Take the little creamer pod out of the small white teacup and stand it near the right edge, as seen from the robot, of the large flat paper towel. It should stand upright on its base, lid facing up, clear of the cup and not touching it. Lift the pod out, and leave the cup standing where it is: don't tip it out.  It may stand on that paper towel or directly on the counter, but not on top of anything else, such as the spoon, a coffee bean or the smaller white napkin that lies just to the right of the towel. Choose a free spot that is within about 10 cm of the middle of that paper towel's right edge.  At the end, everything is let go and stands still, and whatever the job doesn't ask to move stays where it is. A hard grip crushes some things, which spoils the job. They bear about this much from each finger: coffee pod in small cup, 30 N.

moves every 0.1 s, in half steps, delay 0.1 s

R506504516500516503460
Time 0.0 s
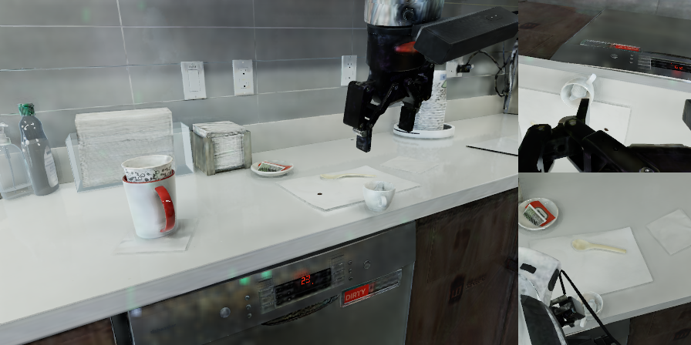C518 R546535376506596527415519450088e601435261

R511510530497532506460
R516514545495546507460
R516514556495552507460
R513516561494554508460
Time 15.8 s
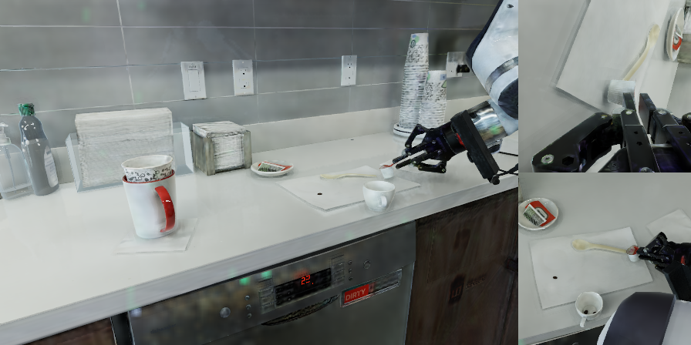C518 R581565450424553537452415524011e603452339

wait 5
R490504504
R481506509
R494516503
R510524496
R523530493
R529530490
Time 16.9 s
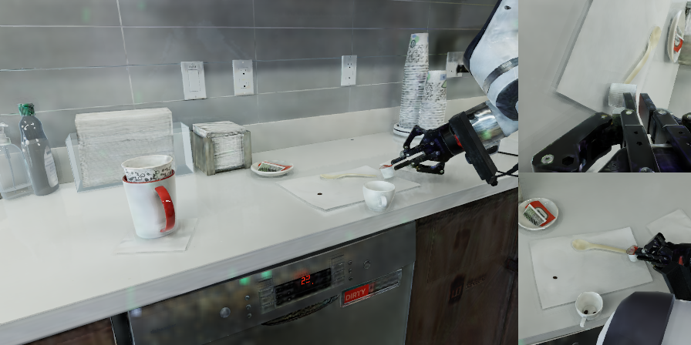C518 R580566450424553537452415524011e603453340

R530522489
R527514488
R528498483
R528488480
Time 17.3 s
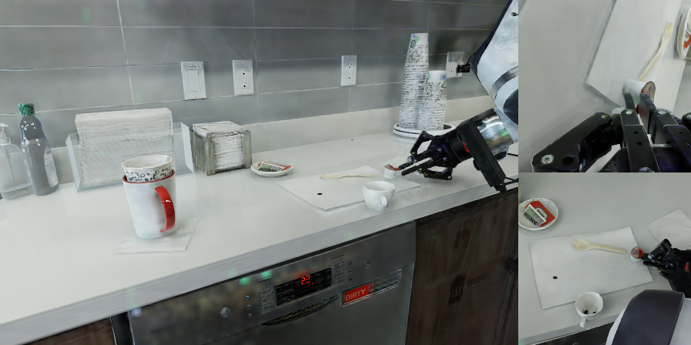C518 R585569449425554538452416524011e605454341

R542472469
R554456461
R560418456500498503540
R559384452500498503540
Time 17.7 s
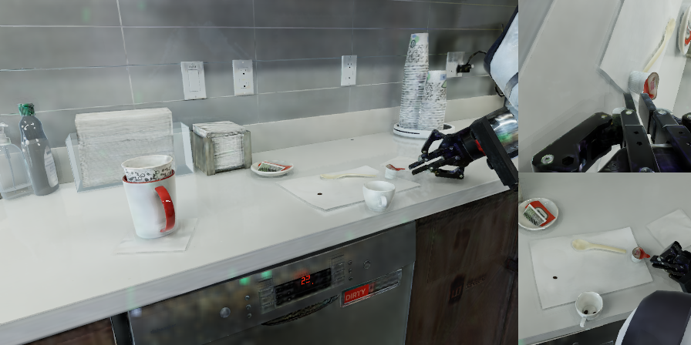C518 R592568448425554538451416524013e606453339

R536398456498498504540
R513428464497500503540
R494462470496500504540
R486488472493500504540
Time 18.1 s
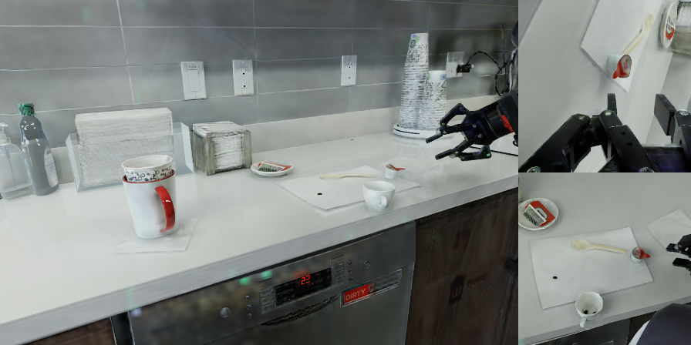C518 R600555445425554539451416522046e607448333

R486498475493498504537
R487496480496498504529
R491492484497500503520
R496490490499500501511
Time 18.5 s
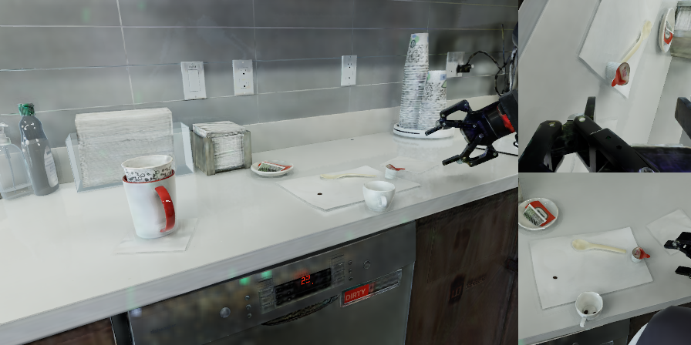C518 R598555443424553537452415523081e607447332

R499490493
R500492497
hold
hold
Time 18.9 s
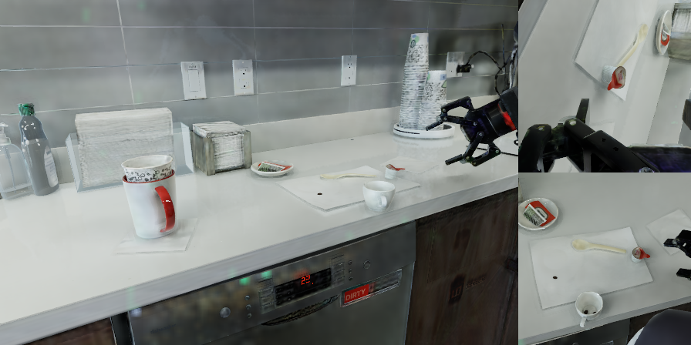C518 R598554442424553537452415524088e607446331

R501504501
R501504501
R501504501
R500504503
R500504503
R500504503
R500504503
R501504501
R501504501
R501504501
R501504501
R501502501
R503502503
hold
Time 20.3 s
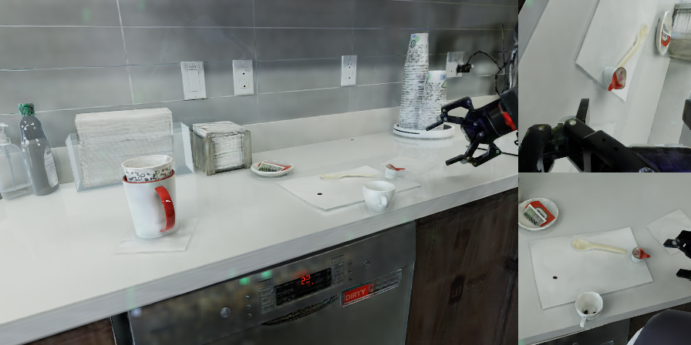C518 R598554441424553537452415524088e606446331

hold
hold
R501498504
R501498504
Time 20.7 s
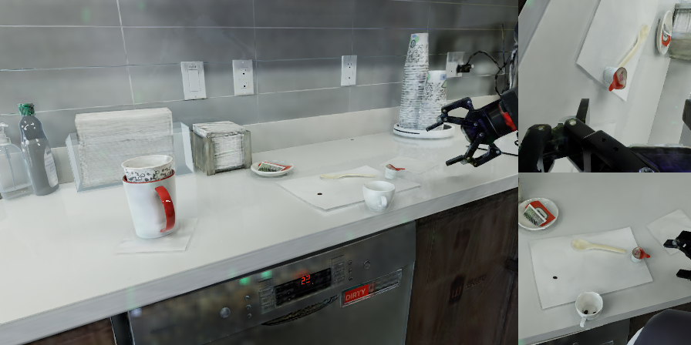C518 R598554441424553537452415524088e607446331

hold
hold
hold
hold
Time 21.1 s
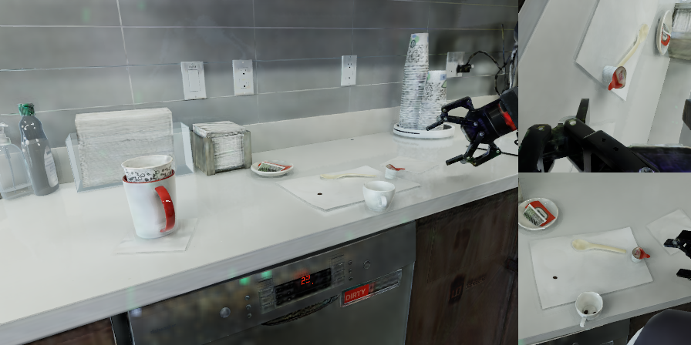C518 R598554442424553537452415524088e607446331

hold
hold
hold
hold
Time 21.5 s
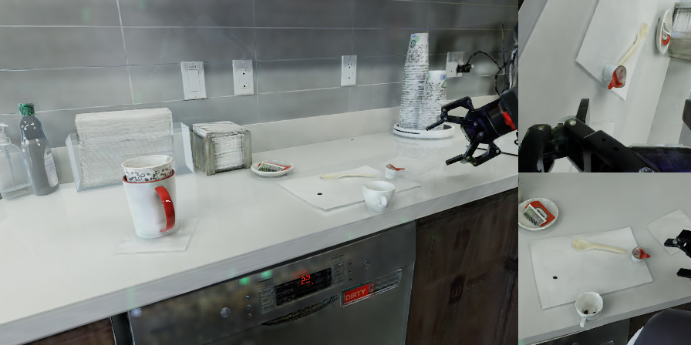C518 R598554442424553537452415524088e607446331

done
